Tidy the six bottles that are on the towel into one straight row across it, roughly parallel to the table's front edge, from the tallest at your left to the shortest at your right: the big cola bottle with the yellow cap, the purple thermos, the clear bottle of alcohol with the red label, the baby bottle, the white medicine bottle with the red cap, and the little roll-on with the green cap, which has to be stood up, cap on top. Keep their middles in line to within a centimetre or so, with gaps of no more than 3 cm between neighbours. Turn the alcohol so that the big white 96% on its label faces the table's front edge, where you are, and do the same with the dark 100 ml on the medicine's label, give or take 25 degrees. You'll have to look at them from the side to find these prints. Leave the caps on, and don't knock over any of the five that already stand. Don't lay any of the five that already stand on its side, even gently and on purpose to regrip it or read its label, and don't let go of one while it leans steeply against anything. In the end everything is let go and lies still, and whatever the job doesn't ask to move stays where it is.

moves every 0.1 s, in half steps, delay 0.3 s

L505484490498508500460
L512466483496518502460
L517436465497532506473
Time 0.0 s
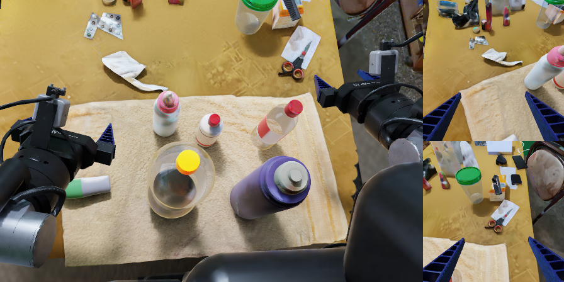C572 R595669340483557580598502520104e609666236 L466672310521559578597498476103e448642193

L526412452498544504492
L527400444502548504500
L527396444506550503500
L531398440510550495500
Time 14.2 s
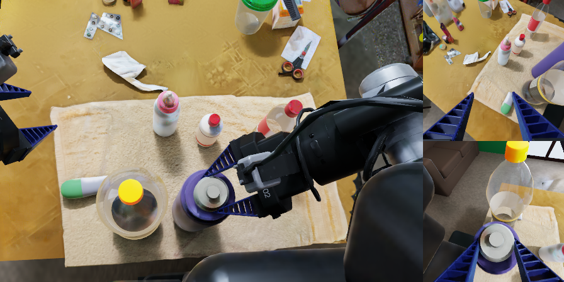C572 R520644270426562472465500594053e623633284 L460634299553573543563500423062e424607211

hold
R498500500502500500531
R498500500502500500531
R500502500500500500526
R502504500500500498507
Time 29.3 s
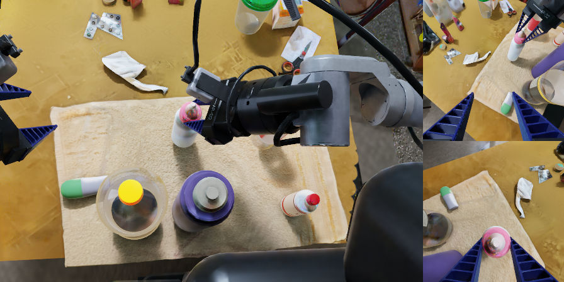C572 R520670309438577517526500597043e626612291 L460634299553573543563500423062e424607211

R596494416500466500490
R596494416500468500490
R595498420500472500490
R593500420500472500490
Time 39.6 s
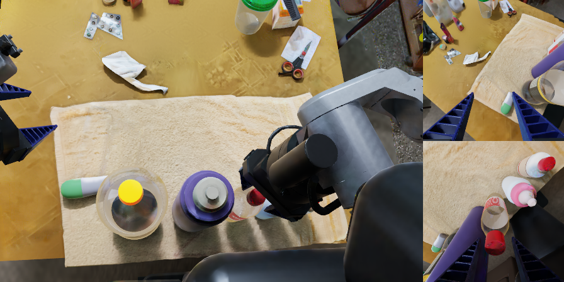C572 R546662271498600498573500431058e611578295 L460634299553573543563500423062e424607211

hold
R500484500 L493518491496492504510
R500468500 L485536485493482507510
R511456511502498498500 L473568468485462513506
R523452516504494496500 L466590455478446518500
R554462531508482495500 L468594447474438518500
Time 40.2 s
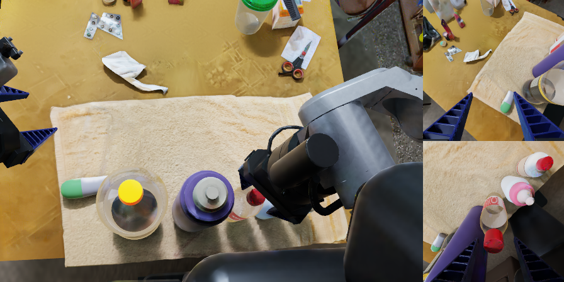C572 R546660271498600498573500431059e612576294 L458638298548576544568500427071e425608208

R579476543513472491500e563502485 L474586450473436516500
R602488549515466489500e580512479 L480576454473434510500
R608494553517460491500 L485570459471434506500
R613492558517456491500 L489562463472434502500
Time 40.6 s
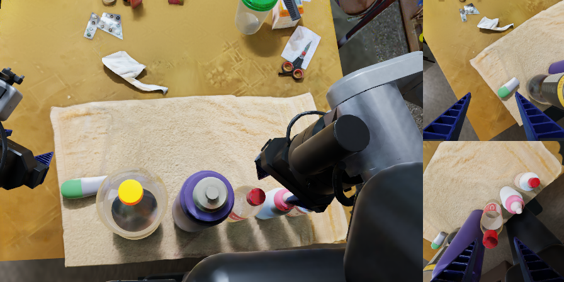C572 R556652277503600504581500441059e621573290 L450656289517588545594500466072e428608200

R613490560517454493500 L491556465472432500500
R613486560518454496500 L495550469472432498500
R613484558520454496500 L496546474472434494500
R611486560524456498500 L496542480473432488500
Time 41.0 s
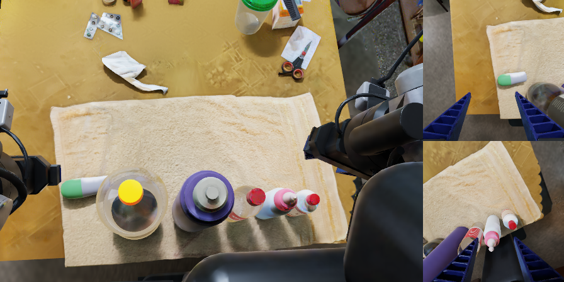C572 R579650290505598518596501472059e640574280 L447669282496595529598499518072e426601204

R613488560528458498500 L500540482475430484500
R610492554530462501500 L501538488477432482500
R606494549532468505500 L505540490478432478500
R581500533524480504500 L506540497480432474500
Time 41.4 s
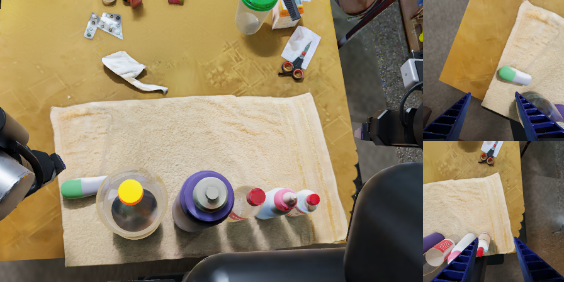C572 R602647303497593536600500508059e659573255 L447678277495600508576499564072e423594216

R556502521516490503500 L508540501482432470500
R523502508508494503500e493484463 L511542507487434465500
R512500501e493486487 L513544511489434463500e497556488
L519548516493438461500e500582472
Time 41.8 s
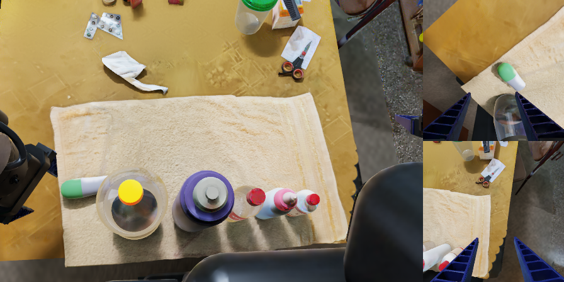C572 R618646311486585551596500527059e665570230 L450686276515599495536499593072e423593221

L526550522500442458500
L522546520503458470500
L519540514502474482500
L513520509501488490500
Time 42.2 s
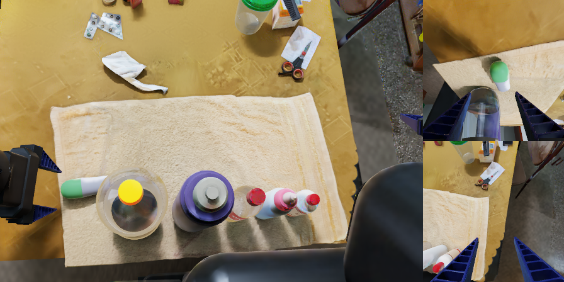C572 R619646311486585551596500527059e665568226 L455695279544590504492500600072e423603218

L504506502
hold
hold
hold
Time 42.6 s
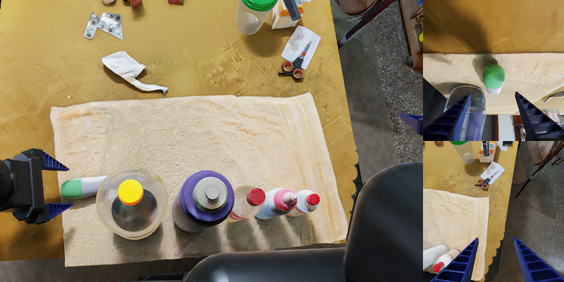C572 R619646311486585551596500527059e665568226 L457700281550586510480500598072e424612215

L506512501
L514524501500502500500
L520536502
L522540506500504500500
L520536504
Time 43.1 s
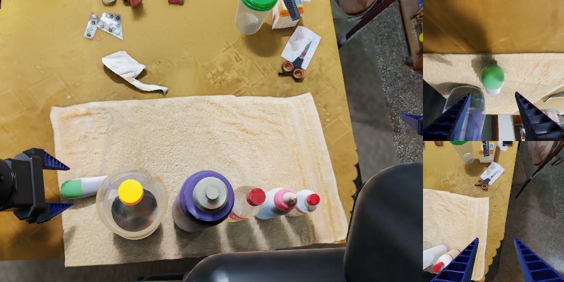C572 R619646311486585551596500527059e665568226 L459702281551586510481500598072e425614216

L516528505
L510520503
L508512503
L504506500500498500460
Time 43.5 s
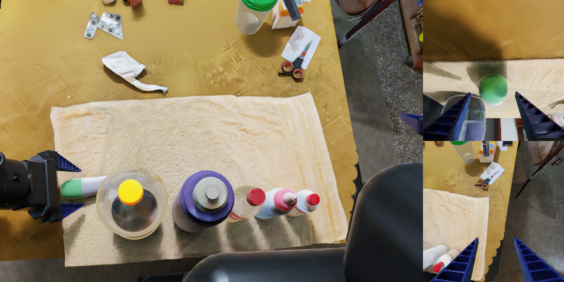C572 R619646311486585551596500527059e665568226 L462709282551586509483500599072e426619218

L500502500500500500460
L500502498500500500460
L500502500500500502460
L500502500500500500460
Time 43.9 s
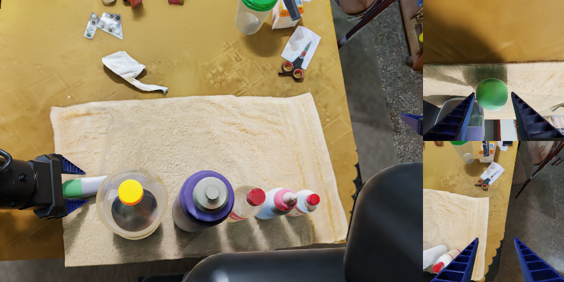C572 R619646311486585551596500527059e665568226 L463711282551586509483500598042e426620218

L498502498500500500460
L498492498
L498480498
L500468500
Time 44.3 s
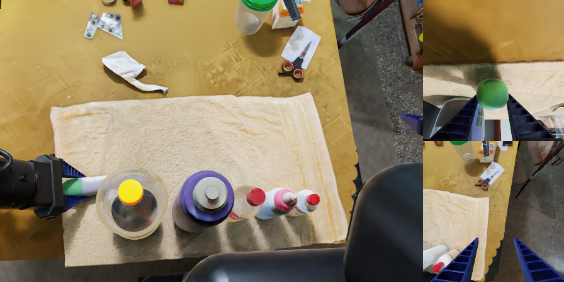C572 R619646311486585551596500527059e665568226 L463711282551586509483500598042e426620218

L500462502
L500476502
L500492500
hold
